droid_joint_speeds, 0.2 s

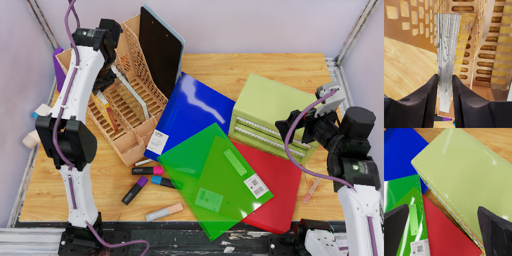R joints -6 46 48 -22 -30 -4, 284 -253 269, 86 42 -31, 40 -91 -12, 91. L joints -8 118 127 -84 -31 -41, 419 316 218, 28 47 -83, 64 -74 -21, 18. Camera -167 7 972, 51 1 -86, 2 -100 -1

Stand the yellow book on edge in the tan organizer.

[0.00, 0.00, 0.00, 0.00, 0.00, 0.00, 0.00, 0.00, 0.02, 0.01, -0.01, 0.00, -0.01, 0.58]
